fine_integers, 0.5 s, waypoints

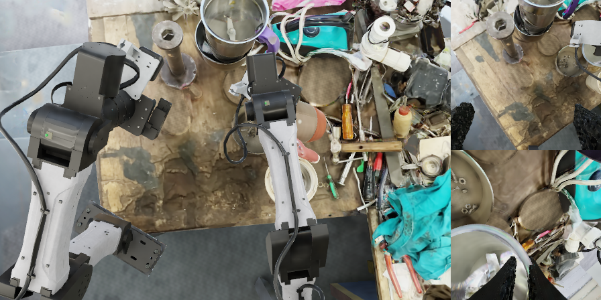R 462 54 174, 44 -16 -89, 90 2 44, 14. L 277 278 405, 48 0 -88, 2 -100 1, 94. Camera 175 55 1188, 12 6 -99, 50 -86 1
46235,5426,17444,19145,18892,2833,1355,27657,27758,40460,30446,290,7705,9400

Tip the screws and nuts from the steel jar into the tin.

44366,9022,22808,24514,17400,4642,0,27652,27744,40476,30441,272,7713,9400
